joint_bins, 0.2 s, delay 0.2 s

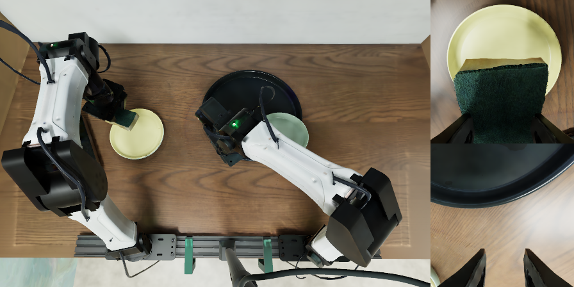R joints 44 104 80 -56 3 98, 274 7 121, 16 7 -98, -79 -59 -17, 29. L joints 11 113 103 -81 1 -56, 365 324 167, -1 -1 -100, 92 -38 0, 41. Camera 63 36 787, 32 0 -95, 1 -100 0

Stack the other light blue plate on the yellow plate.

120 117 118 126 129 127 83 128 128 128 128 128 128 86
